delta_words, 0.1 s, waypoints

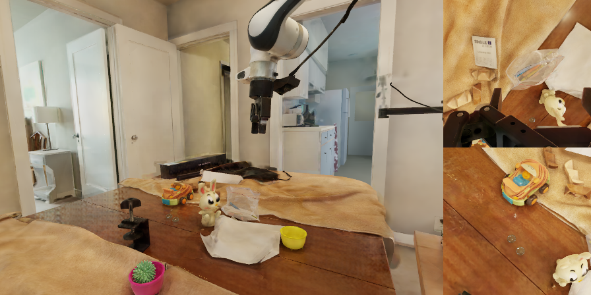R 115 44 715, -10 99 -6, 9 -6 -99, 89. Camera 294, 0 12 99, 100 3 0

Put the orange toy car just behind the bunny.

R left 33 down 11 away 15 tipaway 1 ccw 6
